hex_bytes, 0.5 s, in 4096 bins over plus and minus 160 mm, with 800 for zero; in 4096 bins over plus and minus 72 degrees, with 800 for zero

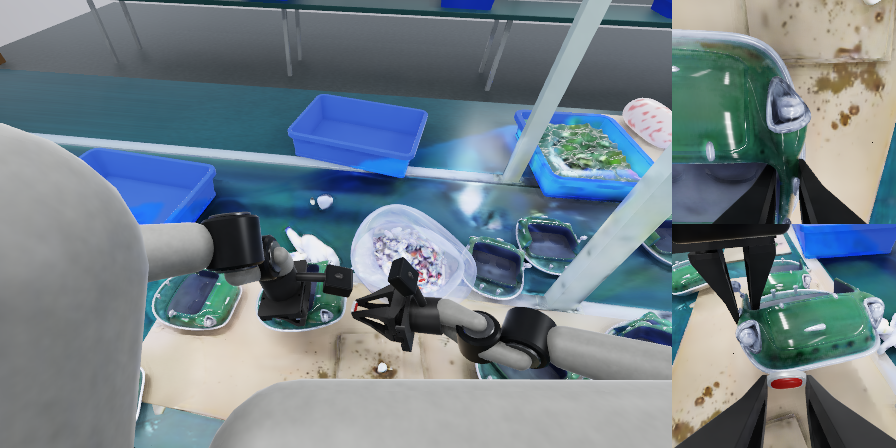R 44 513 293, -91 32 27, 31 6 95, 24. L -60 526 283, 22 97 -7, -5 -6 -100, 13. Base. Camera 651, 0 72 70, 100 0 0

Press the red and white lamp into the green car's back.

819803857800809804FFF800800800800800800FFF800800800
